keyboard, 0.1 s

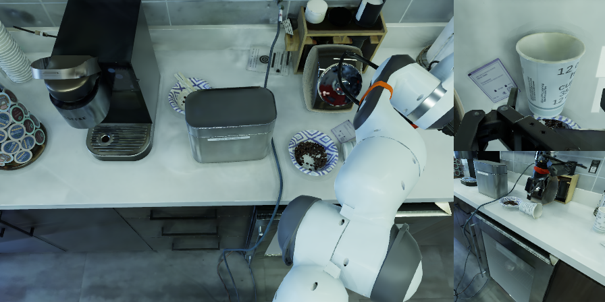R 442 882 483, -17 99 0, -1 0 -100, 88. Camera 992, 0 89 45, 100 0 0

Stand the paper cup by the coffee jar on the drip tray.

> a1 x1
